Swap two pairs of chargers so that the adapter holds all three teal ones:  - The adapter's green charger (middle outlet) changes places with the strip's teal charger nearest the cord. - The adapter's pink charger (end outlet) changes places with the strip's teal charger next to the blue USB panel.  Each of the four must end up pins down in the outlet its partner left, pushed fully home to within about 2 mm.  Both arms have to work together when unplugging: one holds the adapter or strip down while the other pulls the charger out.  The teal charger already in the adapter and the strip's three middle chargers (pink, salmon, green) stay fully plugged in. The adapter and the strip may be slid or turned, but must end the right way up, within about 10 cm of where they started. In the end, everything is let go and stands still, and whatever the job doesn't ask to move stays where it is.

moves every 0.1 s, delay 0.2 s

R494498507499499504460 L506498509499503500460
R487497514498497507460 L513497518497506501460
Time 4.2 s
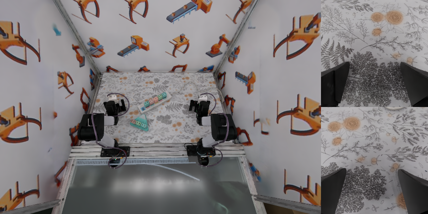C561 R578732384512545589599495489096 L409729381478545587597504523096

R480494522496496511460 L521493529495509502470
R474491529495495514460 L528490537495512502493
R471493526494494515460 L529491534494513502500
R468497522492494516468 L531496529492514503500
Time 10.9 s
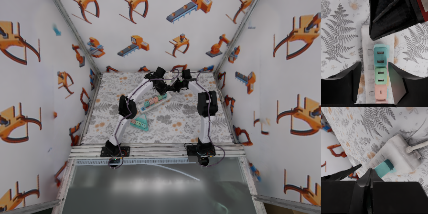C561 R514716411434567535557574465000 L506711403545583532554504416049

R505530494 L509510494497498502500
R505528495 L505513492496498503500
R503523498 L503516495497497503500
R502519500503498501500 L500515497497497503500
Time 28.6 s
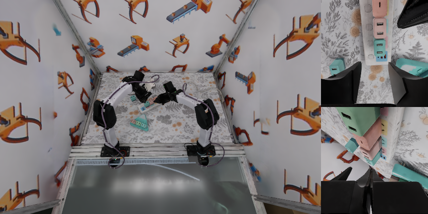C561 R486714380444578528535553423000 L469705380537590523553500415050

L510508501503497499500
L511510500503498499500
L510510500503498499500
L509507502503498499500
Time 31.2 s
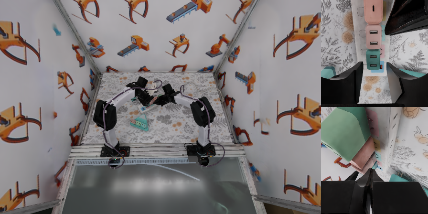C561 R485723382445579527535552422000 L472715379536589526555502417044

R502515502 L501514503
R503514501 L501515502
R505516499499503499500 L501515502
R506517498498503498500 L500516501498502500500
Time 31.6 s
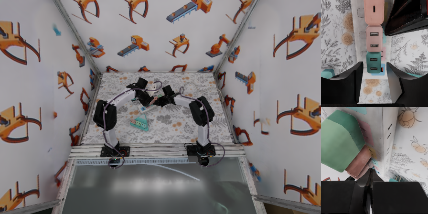C561 R485726382444578528535553423000 L473717379537589527555503417044

R505516498498503498500 L500515501498502500500
R505513498499503498500 L500514501498502501500
R504511498 L500512501498502500500
R504510499 L500512501498502500500
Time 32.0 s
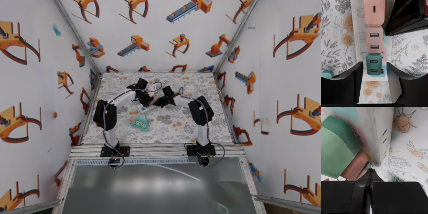C561 R485728382445579528535552422000 L473718379537589528555503417044

R505509499 L500512501497502501500
R505509499 L500512500497502501500
R504508500 L500511500497502501500
R502504501 L500509500497502500500
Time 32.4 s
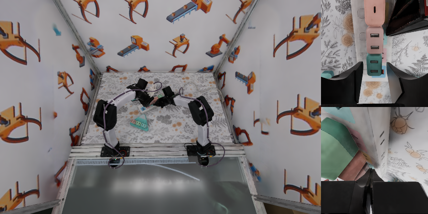C561 R486729381445579527535552422000 L473718379537589528555504417044

R503504500 L501505500
R503504499 L502501500
R503504499 L502498500
R503504498 L502498500
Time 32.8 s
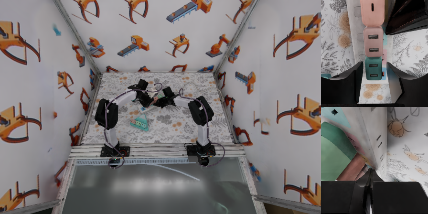C561 R486730382445578529533552422000 L473721379536590525553502415044

R503504498 L501498501
R503504498 L500498501
R503504498 L500498501
R503504498
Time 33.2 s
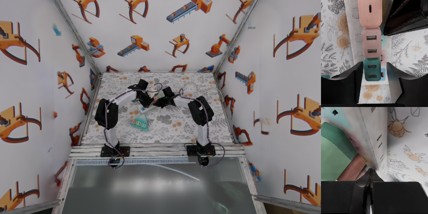C561 R486730382445578529533553422000 L473721379537589525553501415044

R503504498
R503504498
R503504498 L498501499500500501460
R503504498 L498501499500500501460
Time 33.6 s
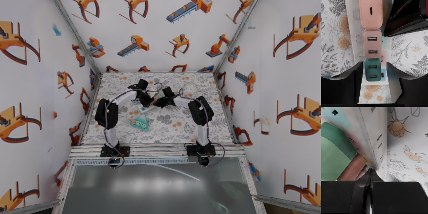C561 R486730382445578529533553422000 L474721379538589525553502415044

R503504498 L499501499500500501474
R503504498 L499501499499499501473
R503504498 L499501499499499501473
R509516492495500495500
R515529486492501491500
R516531485491501490500
R520537482489501488500 L502489503503500498490
R523543478487501486500 L505478508506500496490
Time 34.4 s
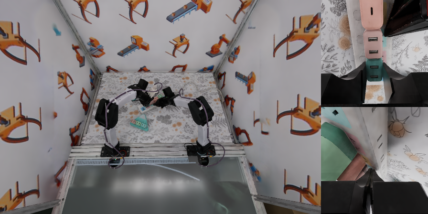C561 R486730382445578529533553422000 L474721380538589525553502415027

R523543478487501486500 L508467511508500495490
R523543478487501486500 L510455514510501494490
R523543478487501486500 L507450511508500495490
R523543478487501486500 L505445508507500495490
R521540479488501487500 L500454502505500497490
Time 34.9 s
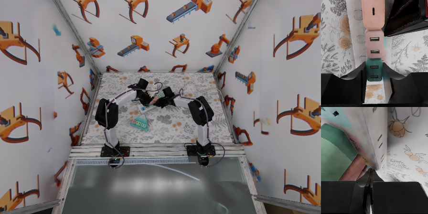C561 R486730382445578529533553422000 L474720380538589525553501415027

R520538480488501488500 L496468496502500498490
R516531484490501490500 L495473495
R513526487492501492500 L495475495502500499490
R511522489493500493500 L495475496503500498490
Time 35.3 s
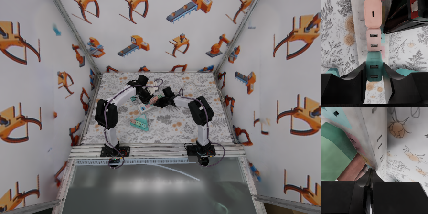C561 R486730382445578530533553422000 L473712380537590524553501415027

R509518491494500494500 L496475498503500498490
R507516492495500495500 L497476498504500498490
R506513493496500496500 L497476499504500498490
R506512494496500496500 L497478499504500498490
